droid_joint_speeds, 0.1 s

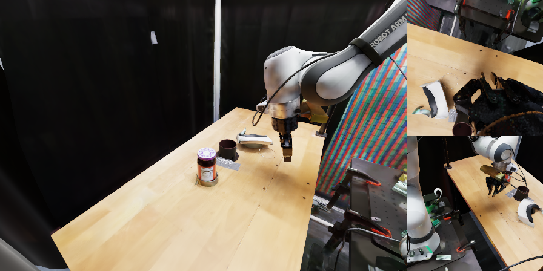R joints 1 9 15 -134 -7 127 -1, 426 112 116, -25 -13 -96, -38 93 -3, 26. Camera 351 655 486, 56 -65 -52, -77 -64 -1

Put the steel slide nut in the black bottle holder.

[0.05, -0.22, 0.05, -0.32, 0.06, -0.02, -0.05, 0.71]
